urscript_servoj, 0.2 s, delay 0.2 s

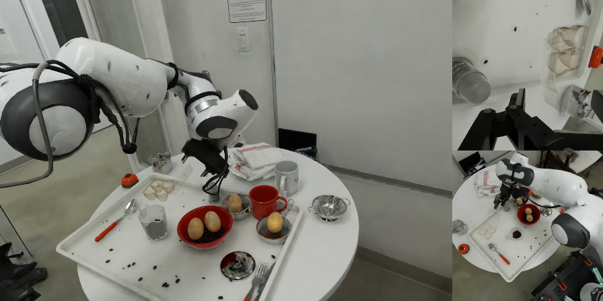R joints -13 68 11 -57 34 110 -38, 737 69 140, -7 67 -74, -22 71 67, 70. Camera 154 -534 620, 70 54 -46, 55 -82 -13
servoj([-0.2262, 1.1789, 0.1847, -1.0029, 0.5857, 1.9164, -0.6606])
rq_move(45)

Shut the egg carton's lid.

servoj([-0.2032, 1.2072, 0.1933, -1.0026, 0.5860, 1.9466, -0.6545])
rq_move(44)
